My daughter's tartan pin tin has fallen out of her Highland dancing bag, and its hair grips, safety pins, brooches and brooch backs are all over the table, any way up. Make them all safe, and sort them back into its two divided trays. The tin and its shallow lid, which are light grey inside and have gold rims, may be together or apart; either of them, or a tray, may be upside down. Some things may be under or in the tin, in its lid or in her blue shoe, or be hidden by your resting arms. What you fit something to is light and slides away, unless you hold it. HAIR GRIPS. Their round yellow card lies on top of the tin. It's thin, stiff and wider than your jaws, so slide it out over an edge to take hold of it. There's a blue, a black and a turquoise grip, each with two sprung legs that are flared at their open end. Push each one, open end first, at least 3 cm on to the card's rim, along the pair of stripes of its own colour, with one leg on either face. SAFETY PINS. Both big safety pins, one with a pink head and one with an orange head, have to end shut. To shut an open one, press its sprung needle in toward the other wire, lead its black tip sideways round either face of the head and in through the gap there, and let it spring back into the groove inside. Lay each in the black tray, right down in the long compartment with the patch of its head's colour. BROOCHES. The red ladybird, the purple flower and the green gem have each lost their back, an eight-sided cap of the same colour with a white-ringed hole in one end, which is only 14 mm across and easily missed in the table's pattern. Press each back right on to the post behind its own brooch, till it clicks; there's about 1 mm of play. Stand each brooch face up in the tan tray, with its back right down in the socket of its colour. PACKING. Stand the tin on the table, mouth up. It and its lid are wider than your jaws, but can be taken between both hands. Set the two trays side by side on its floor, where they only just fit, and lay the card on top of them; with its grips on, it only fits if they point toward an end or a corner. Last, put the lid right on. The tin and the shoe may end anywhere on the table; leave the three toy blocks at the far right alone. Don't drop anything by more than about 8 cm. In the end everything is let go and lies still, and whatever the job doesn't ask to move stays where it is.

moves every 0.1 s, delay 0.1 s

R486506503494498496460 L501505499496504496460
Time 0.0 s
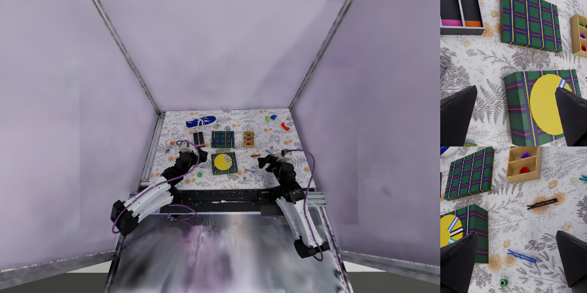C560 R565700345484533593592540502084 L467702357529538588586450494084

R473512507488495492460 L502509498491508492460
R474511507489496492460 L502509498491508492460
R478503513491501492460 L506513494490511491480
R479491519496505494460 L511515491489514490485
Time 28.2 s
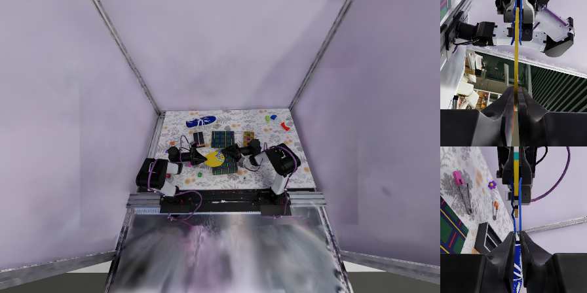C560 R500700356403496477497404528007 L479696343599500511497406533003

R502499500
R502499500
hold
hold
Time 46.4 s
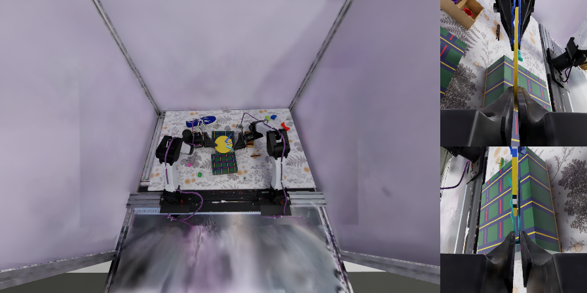C560 R520717372406522474496569572007 L493711378600498503501427431003

R503496502504500497494
R503497501503500497494
R502499500
hold
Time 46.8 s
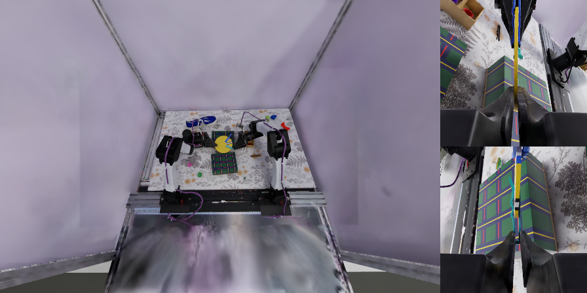C560 R520716373406525475497566575007 L493711378600498503501427431003

R500501498
R500501498
R500501498
R501501498
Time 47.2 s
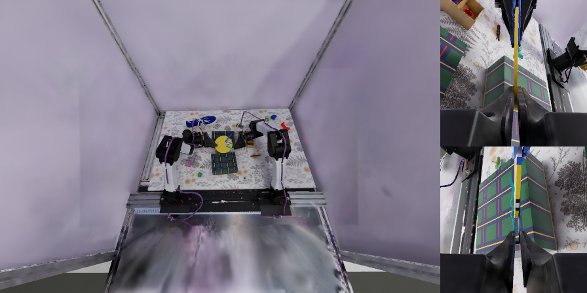C560 R520716373407525475498566575007 L493711378600498503501427431003

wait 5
R500501499500500500518
R500501499500500500518
R509504498500500500532
R518506496499500500517 L501499504
R524508493499500500511 L500499506500497500498
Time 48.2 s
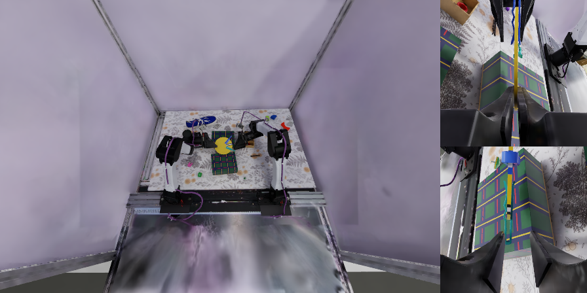C560 R521716373406525475498565576034 L493712376600498500499427432003

R529511491 L500499506500497500498
R530510491503498496510 L500499506500497500498
R530509490508496492510 L500499506500497500498
R532511489512494489508 L500499505500497500498
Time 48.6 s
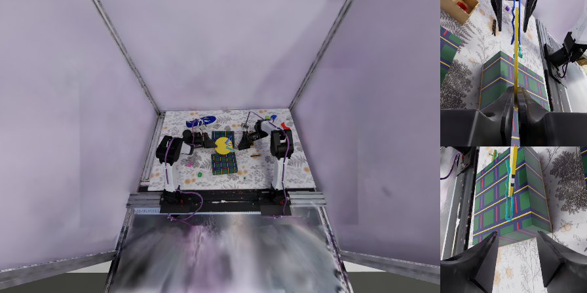C560 R529717373406527478499561579046 L493712376600498500499427432003

R535508490516493488500 L500499504
R538506492519492487500 L500498503
R540508493519492487500 L500498502
R541513492519492487500 L500498501
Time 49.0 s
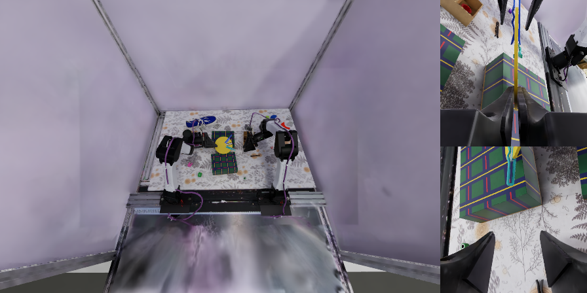C560 R538718372411540480501546589050 L493712377600499502500426433003

R541517492519492487500 L500498501
R541519494520492487500 L500497500
R540520496521491486500 L500497500
R529516499515493490500 L500498500
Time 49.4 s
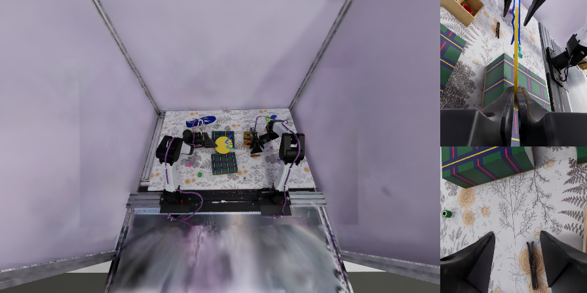C560 R550721370417553484500528596050 L493712377600499503501426433003

R526516499514493490500 L500498500
R524516499512494492500 L500498500
R524517497511494492500 L500498500
R519512498509495494500 L500498500
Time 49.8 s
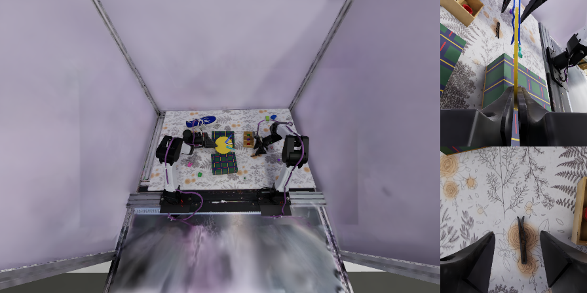C560 R558725369423563490496512599050 L493712377600499503501426433003

R516511500508496494500 L500498500
R513512499506496495500 L500498500
R512512498505497495500 L500498500
R512511498505497496500 L500498500
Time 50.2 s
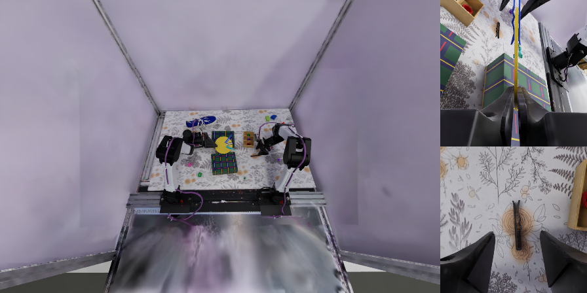C560 R561727370426567493494504600050 L493712377600499503501426433003

R511511497505497496500 L500498500
R511510498505497496500 L500498500
R511510498504497496500 L500498500
R509508498503498497500 L500498500
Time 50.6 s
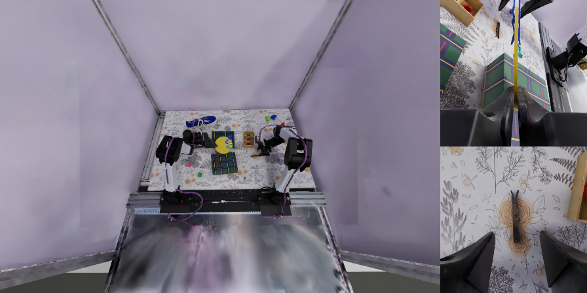C560 R564729370428569495492498600050 L493712377600499503501426433003

R507507497 L500498500
R504505497 L500498500
R503504497 L500498500
R503504496
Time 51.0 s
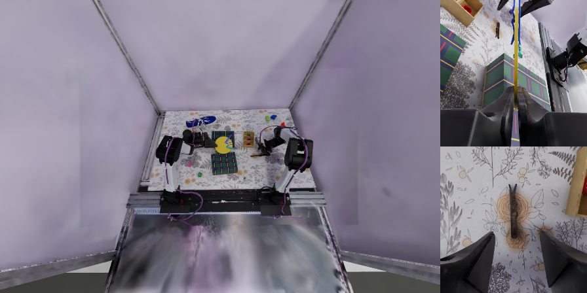C560 R565730370429571497491495599050 L493712377600499503501426432003

R503504496
R502504496
R501503496
R500503496497500500500
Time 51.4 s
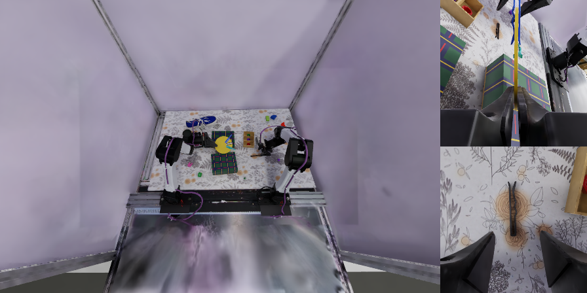C560 R566730370430571497491494599050 L493711377600499503501427432003

R500503496497500500500
R499503496497500500500
R499502497
R499502498
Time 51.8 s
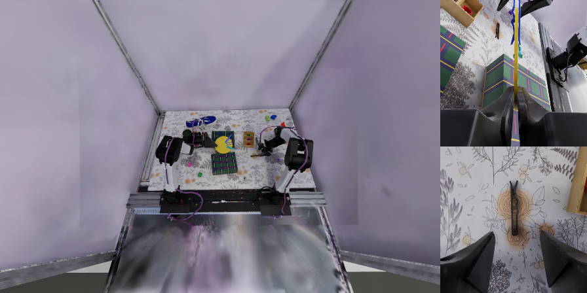C560 R566731370430572497490495599050 L493711377600499503501427432003

R499502498
R500502499
R499502500
hold
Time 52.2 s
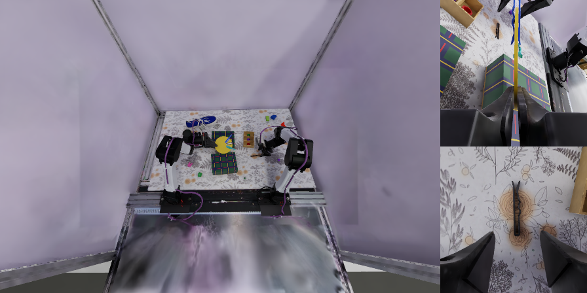C560 R566731369430571496490496599050 L493711377600499502501427432003

hold
hold
hold
hold
R499505501500500500474
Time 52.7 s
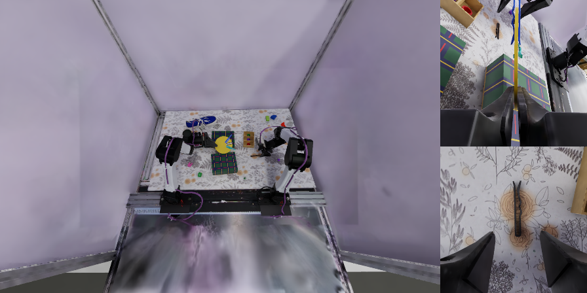C560 R566731369430571495490497599050 L493711377600499502501427432003

R499510502500499501474
R499514502500499501481
R499515502
R498512503
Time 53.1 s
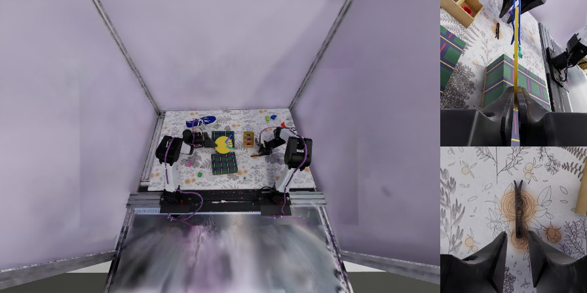C560 R566734369430571494490499600024 L493711377600499502501427432003

R498510504503499500500
R499509505503499500500
R499511504503499500500
R499509503
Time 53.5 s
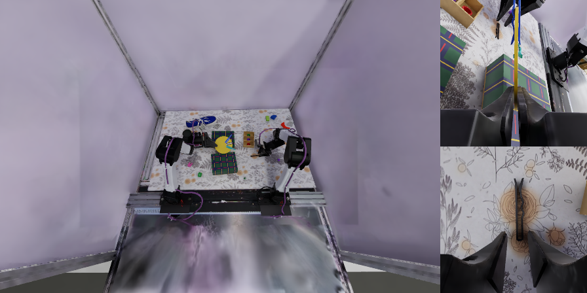C560 R566737369430571494490499600024 L493711377600499502501427432003

R499506503
R499503504
R499502504
R499502503
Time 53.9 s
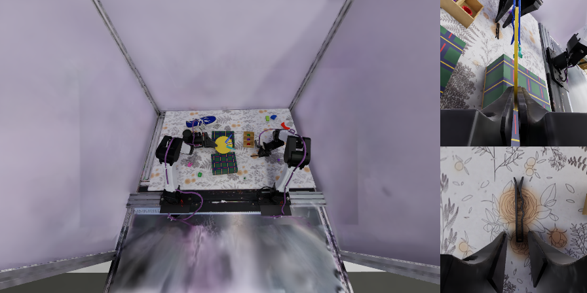C560 R566738369430571494490499600024 L493711377600499502501427432003

R499502503
R499502502
R499501501
hold
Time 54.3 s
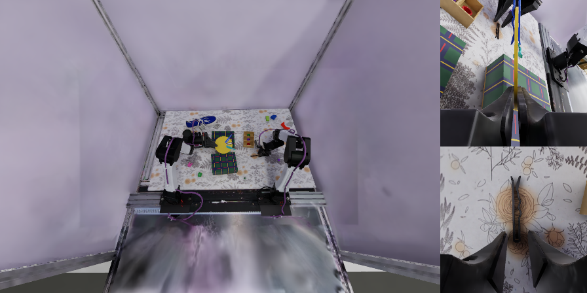C560 R566739370430571495490497599024 L493711377600499502501427432003

hold
hold
hold
hold
R499500500500500500476
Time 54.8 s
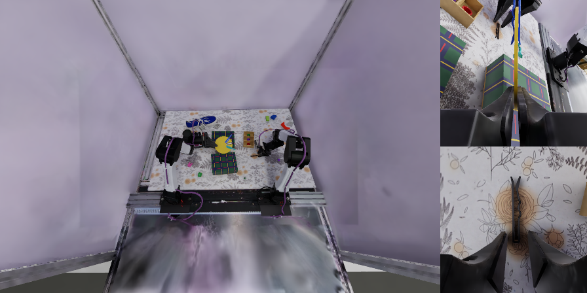C560 R566739370430571495489497599024 L493711377600499502501427432003

R499500500500500500476
R499500500500500500486
R500500500500500500494
R500500500500500500494
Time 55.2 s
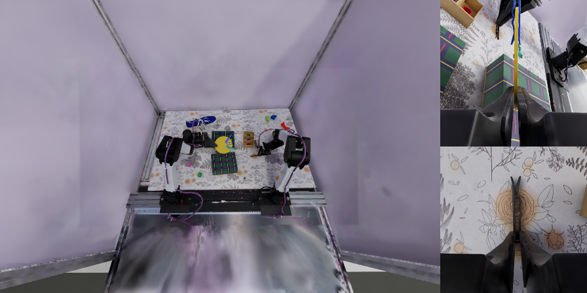C560 R565739369430571495489497599007 L493711377600499502501427432003

R500500500500500500494
R497485497498501499494 L504493493506501500498
R495471494497502497494 L509487485513501500498
R493463493496502497494 L511484481516502500498
R492451492496504495494 L514487474517502501498
R492445493496505494494 L515495474517501501497
R493449491494506493494 L513503477513499502497
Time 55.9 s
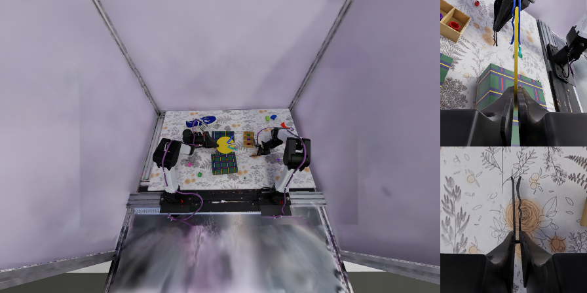C560 R562732367431572492488500599007 L496704372600497498496441419003

R491450487492506493494 L514507477514499502498
R490451484491507492494 L515508478516498502498
R491454483491507492494 L514509480515498502498
R487453482492507492494 L514513480516498502498
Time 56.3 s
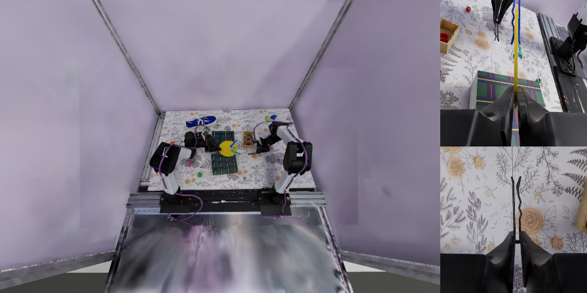C560 R558720365435575489491506599007 L501701364600497494494456410003

R486454482492508492494 L512516483515498502498
R486458483492508492494 L510520484514497502498
R492467487494507494494 L507518489509497502498
R492473490495507494494 L503515495505497502498
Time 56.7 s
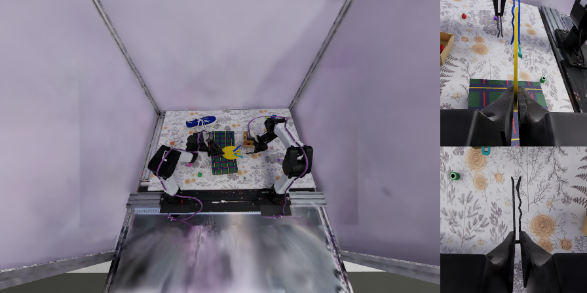C560 R553710361440578485494513599007 L505703357600498492492472404003

R492477492496506495494 L501511500502497502498
R490478494498505495494 L500510501500497502497
R490478495499505496494 L499509500499497502498
R493480497500505497494 L499509499498497502498
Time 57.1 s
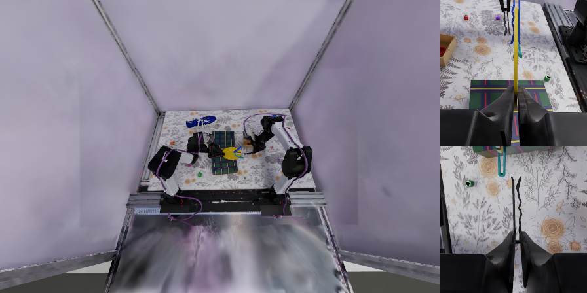C560 R548706358443580482497520598007 L506704357600499493493477403003

R495481498501505497494 L499509499498498502498
R495481499501504497494 L500507499498499502498
R495481499501504497494 L501504499
R494480499502504498494 L501502499
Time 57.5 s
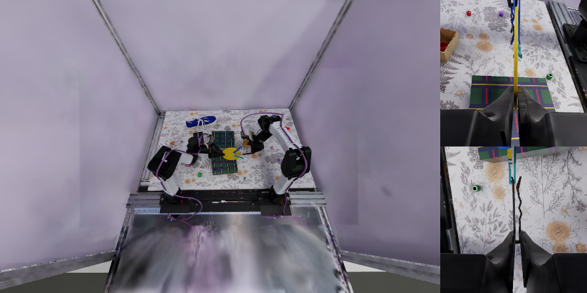C560 R546705357444581481498522598007 L506705357600500495496476403003

R497483500502504498494
R499485500502504498494
R501485502503503499494
R502485502503503499494
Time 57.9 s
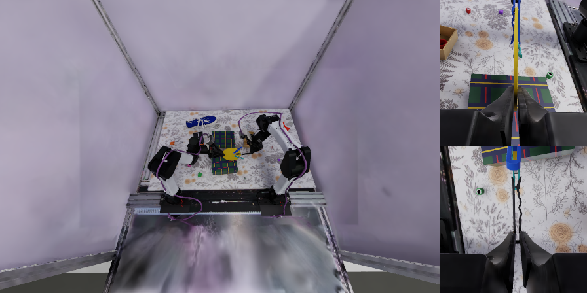C560 R545704356445581481500523597007 L506706357600501496496475403003

R502486502504502499494
R502486502504502499494
R501488502504502500494
R501491501
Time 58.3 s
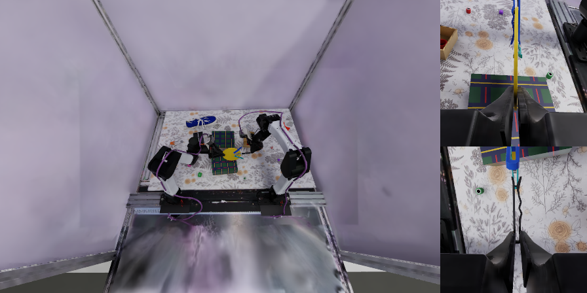C560 R545702357445582483501522598007 L506706357600501496496475403003

R501496500
hold
R500502501
R500502501
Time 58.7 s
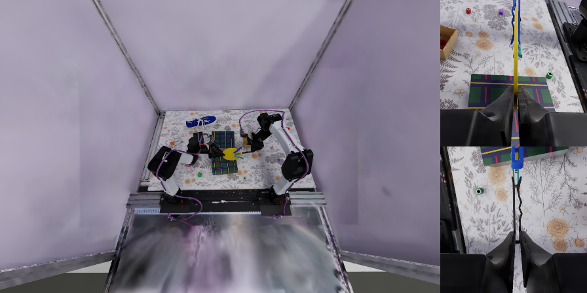C560 R545700356445582485502520598008 L506706357600501496496475403003

R500502501
R500502501
R500502501
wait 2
R500502501
hold
R500503501499500500493
R500505500498500499493
R500505500
R500505500
R501504500
R501504500
R501503500
R500502500
hold
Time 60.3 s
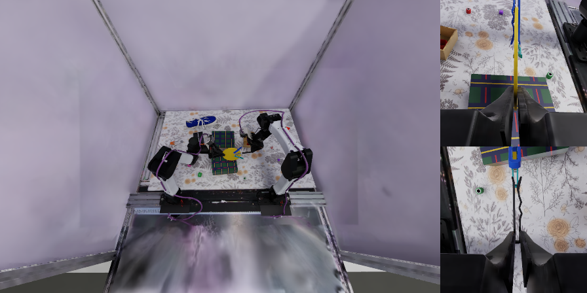C560 R545700357446582484502521598008 L506706357600501496496475403003

hold
hold
hold
R500500499
R500499498
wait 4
R500499498
R500499497
R500499497
R500499498
R500499498
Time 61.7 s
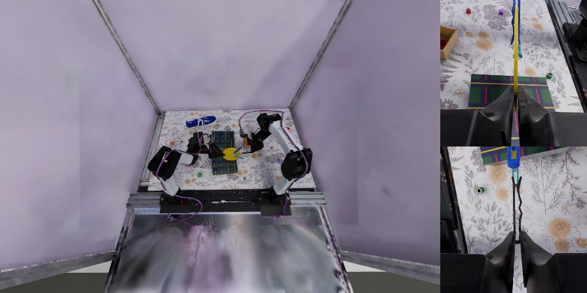C560 R545701356446582483503522598008 L506706357600501496496475403003

R499498498
R500498499
R500498499
R500498499
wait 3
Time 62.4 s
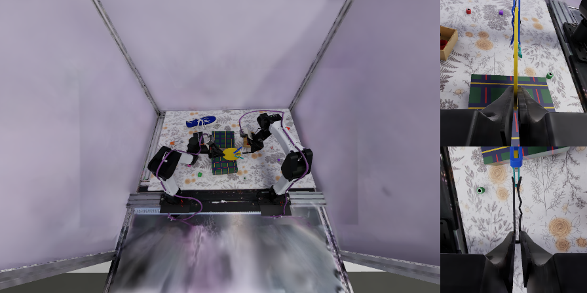C560 R545700356446582484503521598008 L506706357600501496496475403003

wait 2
R497501500500498500493
R495501500501497500493
R493502501502496500493
R492502502503496500493
R492502504504496499493
